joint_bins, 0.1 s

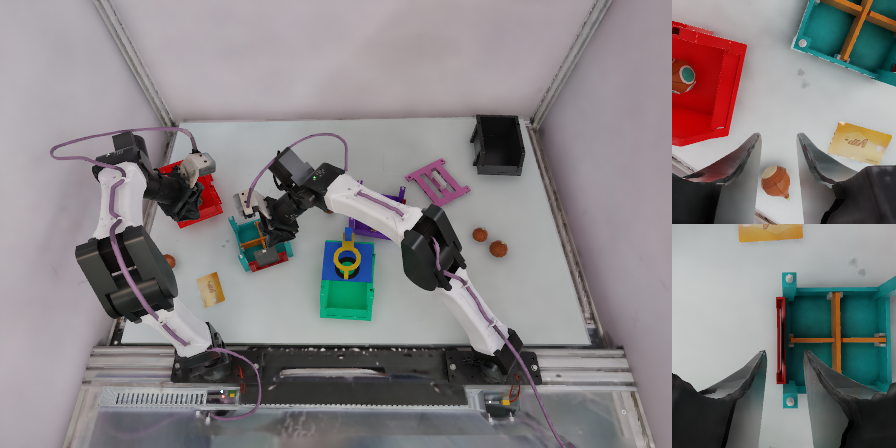R joints 52 137 126 -45 -43 -45, 270 200 132, -28 74 -61, 94 35 0, 27. L joints 22 97 82 -65 29 68, 331 376 157, 34 -40 -85, -76 -65 1, 25. Camera -174 13 968, 50 3 -87, 1 -100 -3

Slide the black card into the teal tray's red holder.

128 128 128 128 128 128 81 128 130 130 125 128 128 77
